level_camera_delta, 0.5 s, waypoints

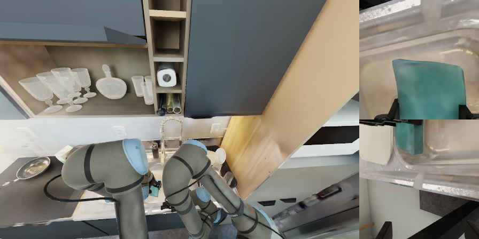R -56 925 237, -70 71 -4, 71 70 4, 88. L -160 978 387, 18 98 0, -98 18 12, 67. Camera 1157, 2 61 79, 100 -3 0

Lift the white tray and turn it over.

R500500500500500500501 L524516505501501501460
